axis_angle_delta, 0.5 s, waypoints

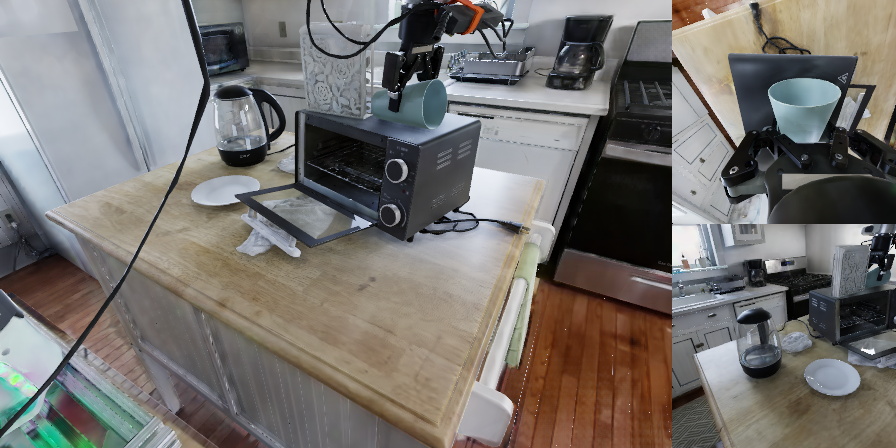R 666 -317 242, 5 14 -99, -96 29 -1, 76. Camera -9 -562 415, 72 45 -53, 51 -86 -4

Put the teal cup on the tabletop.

position: -1.0 0.5 -0.4; rotation: 0.42 0.91 0.09 0.7; gripper: 3.5
